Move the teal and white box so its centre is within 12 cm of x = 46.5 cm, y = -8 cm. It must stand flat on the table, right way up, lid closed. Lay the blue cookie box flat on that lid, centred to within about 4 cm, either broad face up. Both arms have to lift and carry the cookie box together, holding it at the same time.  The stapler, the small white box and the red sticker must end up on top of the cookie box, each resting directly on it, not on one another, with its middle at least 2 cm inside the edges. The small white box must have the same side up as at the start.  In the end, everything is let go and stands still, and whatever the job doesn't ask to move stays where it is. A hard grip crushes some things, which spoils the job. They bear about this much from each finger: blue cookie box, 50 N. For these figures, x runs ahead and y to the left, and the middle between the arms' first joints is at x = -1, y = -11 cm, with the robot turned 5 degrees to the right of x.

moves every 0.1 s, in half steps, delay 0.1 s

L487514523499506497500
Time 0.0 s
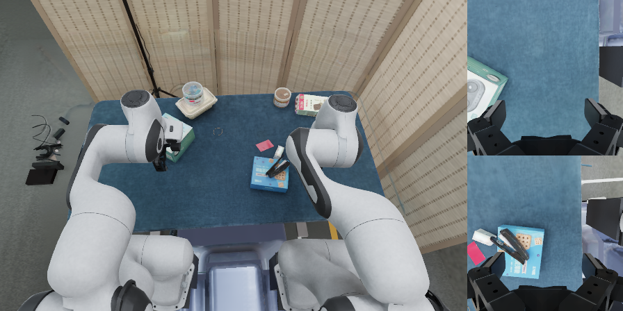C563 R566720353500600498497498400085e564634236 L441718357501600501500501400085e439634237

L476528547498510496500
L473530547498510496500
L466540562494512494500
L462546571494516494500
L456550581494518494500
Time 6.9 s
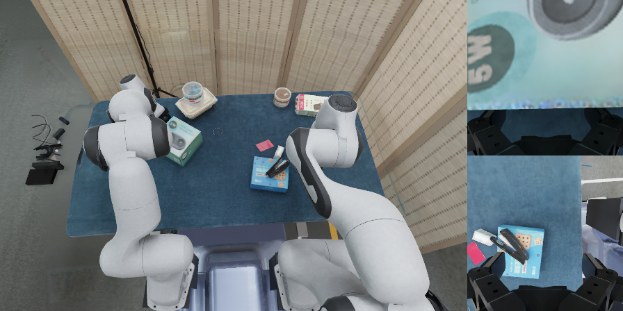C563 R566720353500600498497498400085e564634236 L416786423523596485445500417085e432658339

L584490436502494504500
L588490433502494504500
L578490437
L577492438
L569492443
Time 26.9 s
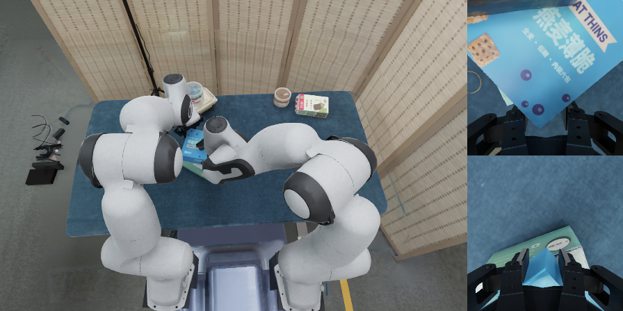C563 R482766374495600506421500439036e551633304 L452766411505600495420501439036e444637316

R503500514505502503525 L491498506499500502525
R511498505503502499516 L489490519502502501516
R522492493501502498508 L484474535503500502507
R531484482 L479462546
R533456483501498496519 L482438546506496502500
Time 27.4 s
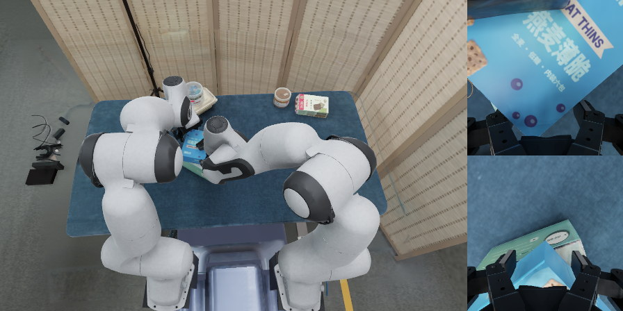C563 R481766375492599508421499439062e551634305 L451768409504600492420499440062e444638317

R536432486501492496519 L485418545506492502500
R565402495498484492516 L482386534508486503500
R593384504498478489507 L478358522508480503500
R617408515499476487500 L463364502508476506500
R625440521499478487500 L448382485510476507500
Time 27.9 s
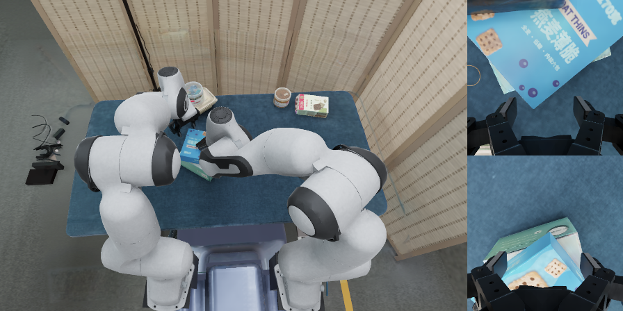C563 R484753376491599507426498433081e552630295 L448757411505600492424499436062e443636313

R626472519496478488500 L435404471509478508500
R604496507494484491500 L448434473507482507500
R600516504491486492500 L446450466507484507500
R603526504493486493500 L441458463508484506500
R611530507493484493500 L432458457508482506500
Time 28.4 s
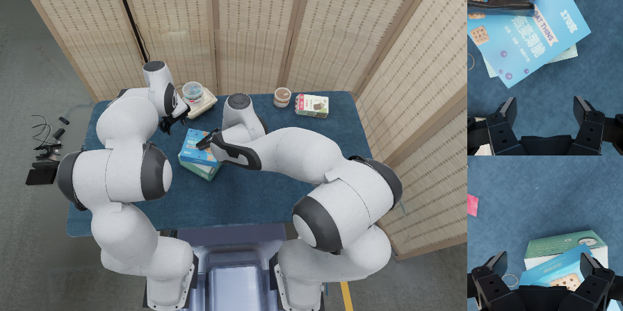C563 R500747383494600507434501425081e555628289 L440747405504600493430498428062e440631302

R593526504493488493500 L442458468508484506500
R592532506494490494500 L439456469510484507500
R592538510494488494500 L437456468512484508500
R599546513494486494500 L432456462512482508500
R586540512496490495500 L443458474512486508500
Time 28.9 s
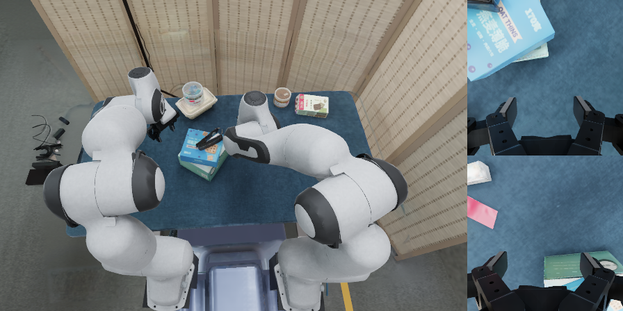C563 R513751386495600504441500420081e557628291 L429745396504600493436497423062e438628294

R589544514497490493500 L440458472512484508500
R593546516497488493500 L436456470512484508500
R600550519498484492500 L430458465512482508500
R585542513497488493500 L440460475512486508500
R587544514497486493500 L440458472512484508500
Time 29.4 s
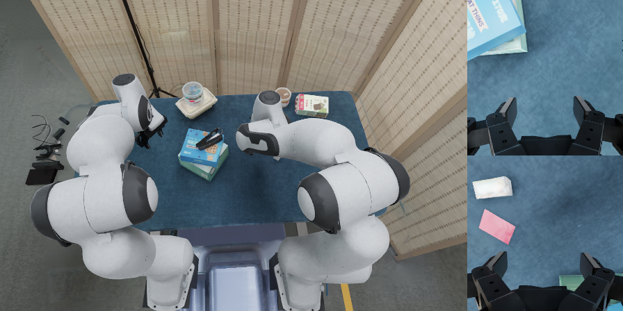C563 R526758391496600502446500416081e559630297 L419743387504600494442497418062e436627286

R587546517497484493500 L438458471512484508500
R594550522497482493500 L432458465513484509500
R579540519497486493500 L443460474512486508500
R578542520498488496500 L448462480512488508500
R572540522498490496500 L457464488512488508500
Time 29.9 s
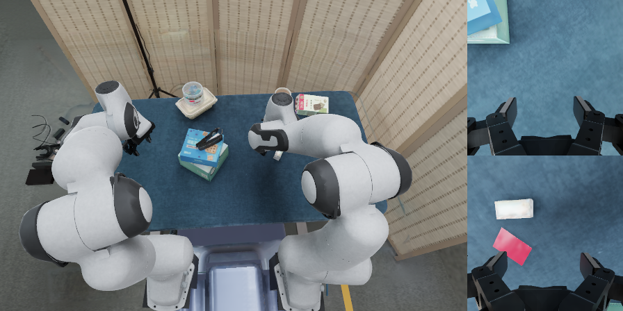C563 R539765395498600501453500412081e563632303 L410741379503600495448497415062e435626278

R570540520498490496500 L461466493511490509500
R565536517498492496500 L464466496511490509500
R559532513498494496500 L467468499509492508500
R545522508498496496500 L472468506509492508500
R540520505 L477470509509494508500
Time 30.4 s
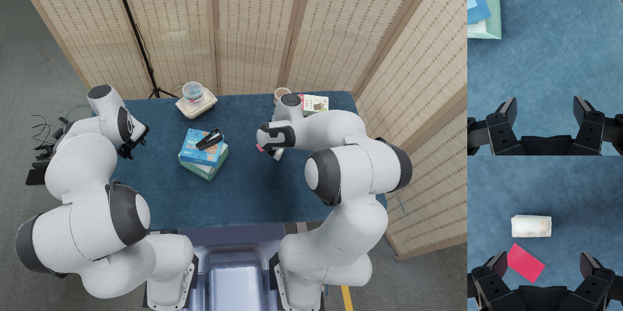C563 R547771398498600501457500410081e566634309 L406740375503600496451498413062e435626274

R536518504 L479470513509494508500
R534520503 L481470514509494508500
R535520502 L481470514510494507500
R537522503 L481470514510494507500
R537520503 L484474513508496506500
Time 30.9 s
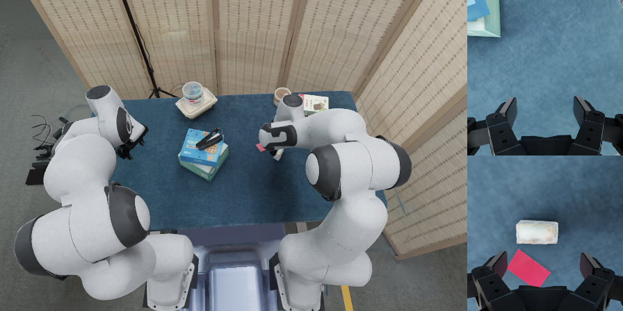C563 R550774399498600500457500410081e567636312 L405739375502600497452498412062e435626273

R535518502 L488480511507498504500
R532514499 L493490507
R527510499 L497498505
R526506498 L501504503
R526504498 L501506503
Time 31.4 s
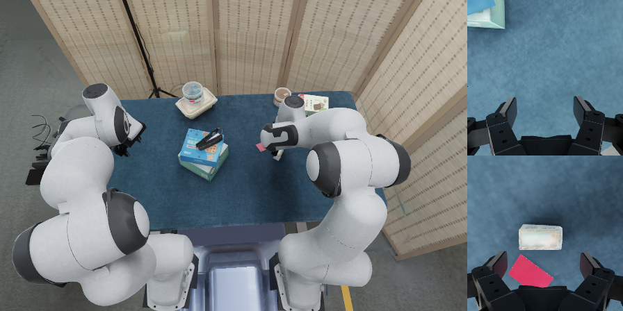C563 R551776400498600500457499410081e568637314 L403735376500600501453500412062e435626271

R526504498 L501506503
R527504496 L501506503
R522504496 L501506503
R515502496 L501506503
R506502494
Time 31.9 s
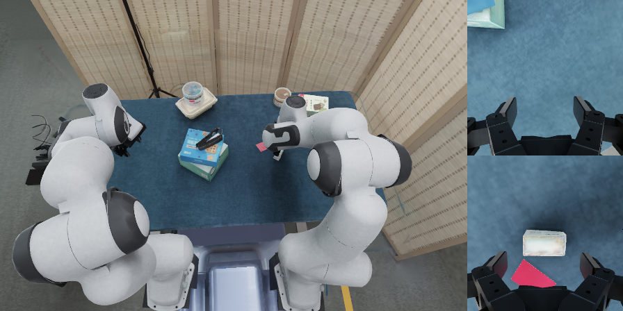C563 R554777400500600500458500409081e569637314 L403736376500600500453500412062e435626271

R501500496
R498498496
R498498496
R498498496
R498498496
R498498496
R498498496
R498498496
R498498496
R498498496
R498498496
R498498496
R498498496
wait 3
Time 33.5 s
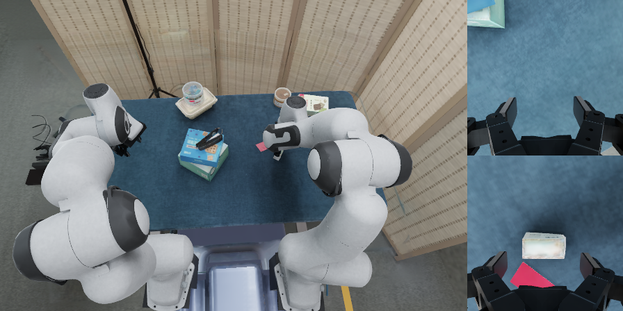C563 R554777400500600500458500409081e569637314 L403736377500600500453500412062e435626272

hold
R500516500
R500534500500504500500
R500550500500508500500
R499564504503510499500
R501566510503508499500
R499564512504506501500
R500556514
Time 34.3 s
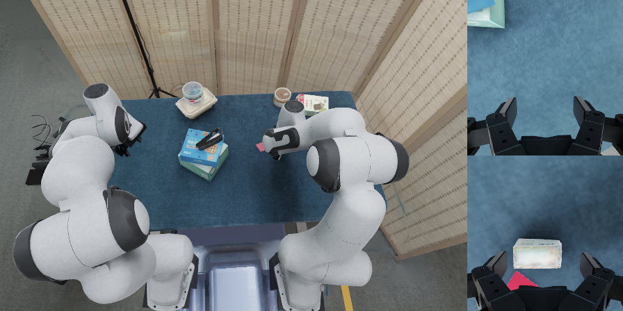C563 R554783398501600498456499410081e569639317 L403736377500600500453500412062e435626272

R501550517
R499538519
R499528519
R498520521504504501460
R500516522504504501460
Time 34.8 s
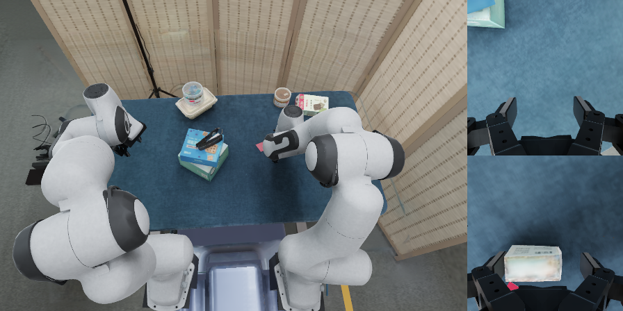C563 R554788397500600498456498410079e569642321 L403736377500600500453500412062e435626272

R500514522504504501460
R500514522504502501460
R499514519502502501460
R499514516502502501460
R499514516502502501460
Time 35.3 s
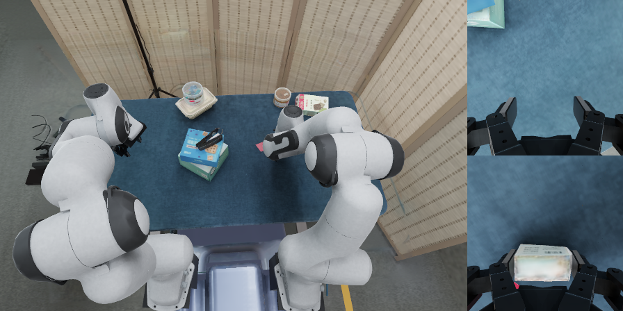C563 R554788397500600499455499411057e569642321 L403736377500600500453500412062e435626272

R500514514502502501460
R499514512
R501514510
R499514509
R499514509
R499502509
R499490509
R499464509
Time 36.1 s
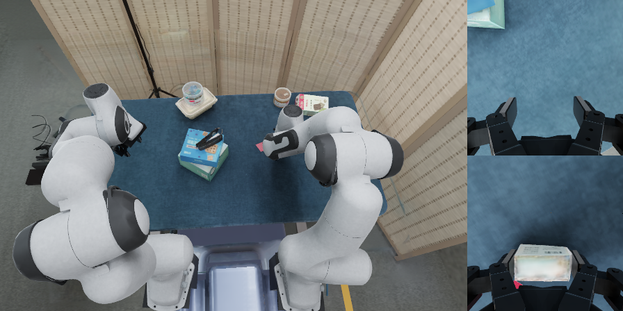C563 R554788399501600499454500411057e569642321 L403736377500600500453500412062e435626272

R500440507
R500410500
R499386490
R499400483
R500426478
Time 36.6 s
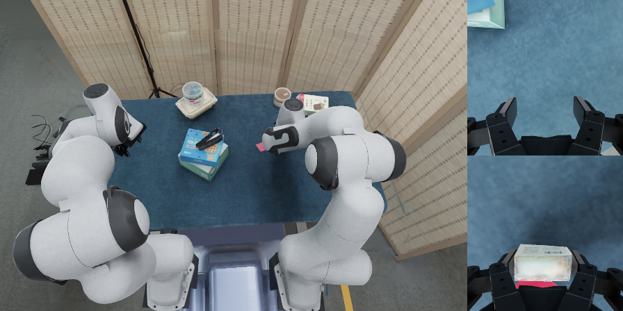C563 R554780403501600502453502412057e568640318 L403736377500600500453500412062e435626272

R502456475496496502490
R503480471493496503490
R502488468493496503490
R502490468493498503490
R501488474
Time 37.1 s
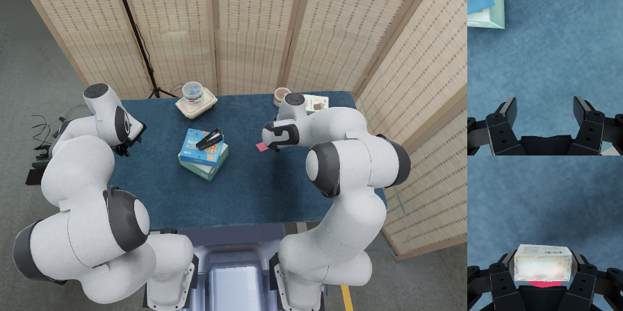C563 R554775402501600501454502411057e568637313 L403736377500600500453500412062e435626272

R502486482
R501486488
R501490496
hold
hold
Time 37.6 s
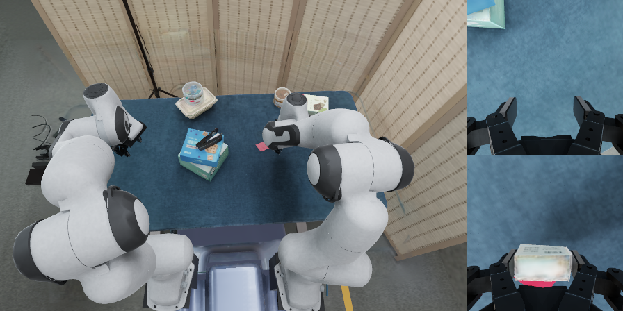C563 R554773399500600500454500411057e568635311 L403736377500600500453500412062e435626272

R499506502
R501506503
R499506504
R499504504
R499504504
R499504504
R499504504
R499504504
R478490500500504500490
R457476496500508500490
R433462489500512500490
R415450484500514500490
R408440480501514498490
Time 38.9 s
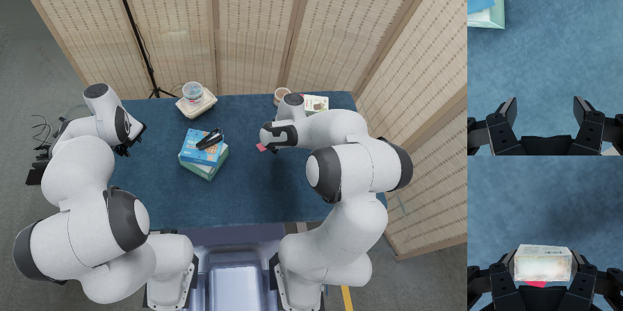C563 R549771398499600500452499412057e566635309 L403736377500600500453500412062e435626272

R407438477501516498490
R411438475499518497490
R413442471499520497490
R441456477499516497490
R440458479499516497490
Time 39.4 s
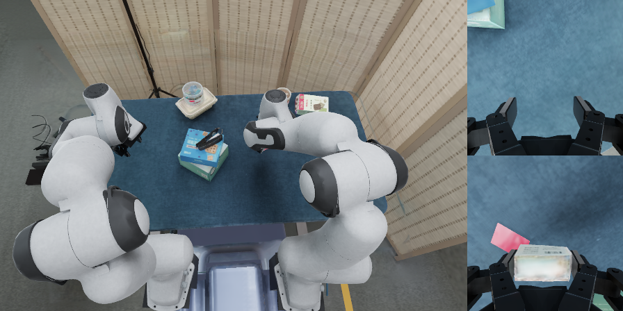C563 R532763395499600500445499417057e561632304 L403736377500600500453500412062e435626272

R437458480499518497490
R423454478499522497490
R437460482501516498490
R433458482501516498490
R430458480499518497490
